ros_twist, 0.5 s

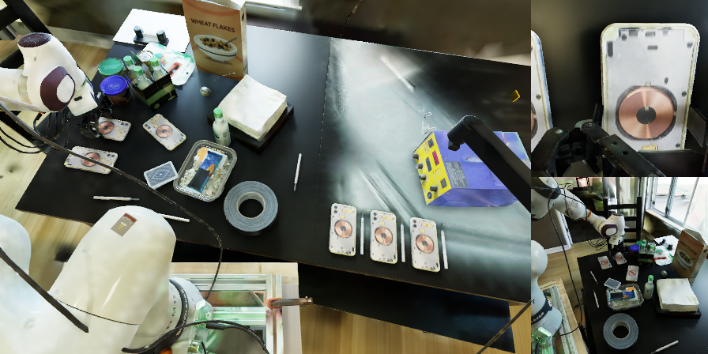R 562 321 9, 0 0 -100, 98 -18 0, 76. Camera -10 -188 809, 44 -3 -90, 0 -100 4

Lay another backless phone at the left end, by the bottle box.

twist: {linear: {x: 0.001, y: 0.001, z: -0.002}, angular: {x: 0.00, y: 0.00, z: 0.00}}
gripper: {position: 0.089}
